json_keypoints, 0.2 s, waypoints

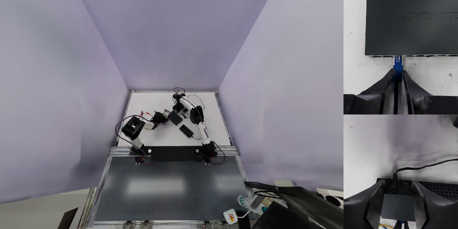R 426 -35 24, 9 3 -100, -72 -69 -8, 36. L 324 63 24, 57 -63 -52, -74 -68 0, 11. Camera -171 11 954, 52 0 -86, -1 -100 -1
{"right": {"points": [415.3, -38.2, 143.1, 445.7, -15.8, 25.8, 405.5, -53.9, 21.3]}, "left": {"points": [255.2, 138.4, 86.6, 312.8, 52.4, 23.8, 335.6, 73.3, 23.7]}}

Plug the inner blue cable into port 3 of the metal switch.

{"right": {"points": [411.1, -34.1, 140.1, 436.9, -8.5, 22.4, 397.1, -47.1, 18.4]}, "left": {"points": [259.5, 133.9, 87.0, 321.2, 51.5, 24.5, 336.0, 65.0, 24.6]}}
